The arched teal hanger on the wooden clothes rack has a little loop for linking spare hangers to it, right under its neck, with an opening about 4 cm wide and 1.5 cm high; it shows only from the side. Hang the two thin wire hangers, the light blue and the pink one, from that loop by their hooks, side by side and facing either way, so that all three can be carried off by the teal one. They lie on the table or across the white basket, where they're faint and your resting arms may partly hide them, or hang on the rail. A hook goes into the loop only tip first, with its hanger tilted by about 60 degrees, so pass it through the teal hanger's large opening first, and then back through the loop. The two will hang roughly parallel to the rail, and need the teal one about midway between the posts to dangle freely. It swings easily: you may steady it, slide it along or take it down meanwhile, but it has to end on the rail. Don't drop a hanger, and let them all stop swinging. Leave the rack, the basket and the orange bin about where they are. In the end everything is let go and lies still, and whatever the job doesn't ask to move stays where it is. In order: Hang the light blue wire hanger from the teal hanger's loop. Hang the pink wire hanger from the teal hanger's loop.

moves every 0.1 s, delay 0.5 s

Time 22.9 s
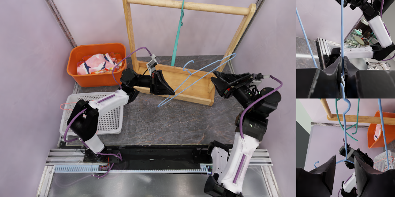C560 R560633348457494590500600507034 L526654342593479471464449422004

L500502500
hold
hold
hold
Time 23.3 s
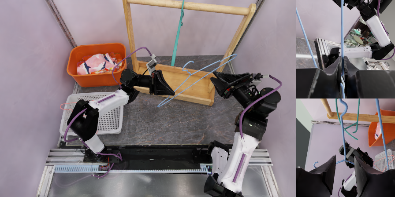C560 R561633348456493589500600508034 L526654341593479470463448423004

hold
hold
hold
hold
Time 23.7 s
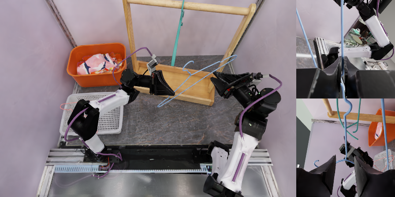C560 R560633348455492589501600509034 L526654341593479470463447424004

R498501504
R495501508
R492501514500500499500
R490500518501501499500
R495499515502503498500
R497496515504505497500
R498494513505505496500
R497493513506504496500
R498493509505503496500
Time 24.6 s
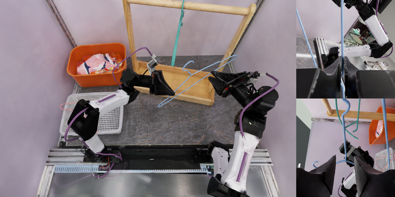C560 R557634350452494587499600507034 L526654341593479470463447424004

R500492508505504497500
R499491507506503497500
R497489506506502497500
R495489507506502497500
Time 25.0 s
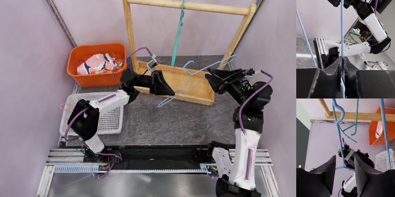C560 R555635354453494588499600506034 L526654341593479470463447424004

R496490507505502497500
R498489504506502497500
R500487500506502496500
R501486498507502496500
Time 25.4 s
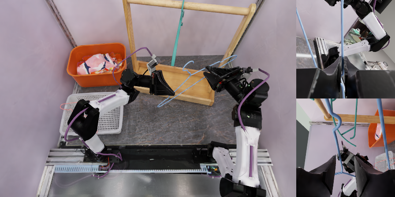C560 R555635357454494588499600506034 L526654341593479470463447424004

R500487497506501496500
R500486497506501497500
R500486496506501497500
R499486496506501497500
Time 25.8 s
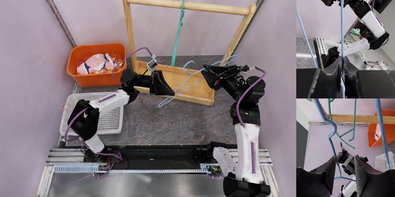C560 R554637360454495589499600504034 L526654341593479470463447424004

R499488497505501498500
R499493499503501499500
R500497500
hold
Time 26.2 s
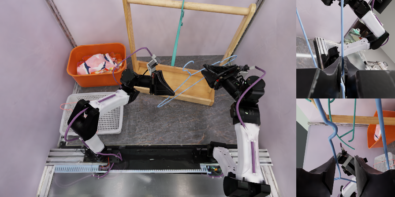C560 R554636360454495589500600505034 L526655341593479470463447424004

R500500499500500500466
R500500499500499500466
R500500499500499500478
hold
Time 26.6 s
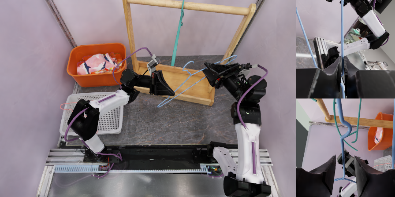C560 R554634360455493589502600509034 L526655341593479470463447424004

R498500499
hold
hold
hold
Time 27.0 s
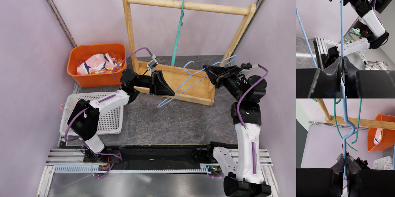C560 R554634360456492589503599510004 L526655341593479470463447424004

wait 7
L500500500500500500531
L500500500500500500531
L500500500500500500526
R502500501
R503501502501503499497
R503501502501503499497
R503501502
R503501502
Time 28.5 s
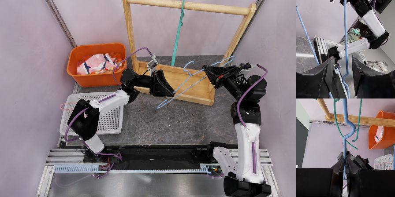C560 R553634359453493588501600509004 L526655341593479470463447424034

R502501501
R502501501 L492501503
L483503505
R501502500 L476506508500493502500
R500502500 L471507509500487503500
R500502500 L468506508501482506500
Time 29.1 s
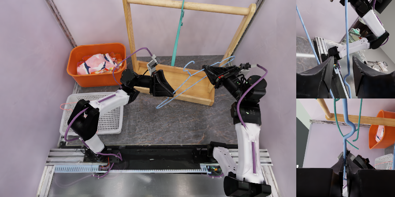C560 R554633360454492588501600509004 L526655341593479470463447424034

R499503501 L469504509503478507500
R499503501 L468511515502476510500
R500503501 L467522520500474513500
R501502501500503498497 L464532523498475517500
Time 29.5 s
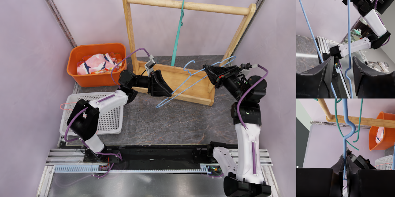C560 R554633360455492589501600510004 L521658343595480475468445423034

R502502502501506496497 L461537523497475519500
R503501503502510493497 L458538521497478521500
R506501504502514490497 L457540518497480522500
R508502505500513492497 L468535512496486518500
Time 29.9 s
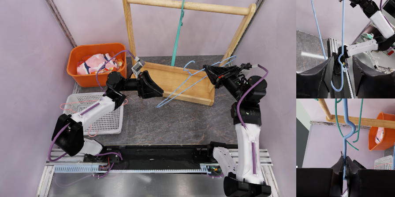C560 R554633360455492589502599510004 L511655344599484494487451414034

R512500507500515491497 L468534509496488518500
R515495508501516490497 L465530507497490519500
R514492506501514491497 L468523506498492516500
R514490507501514490497 L464518505499493517500
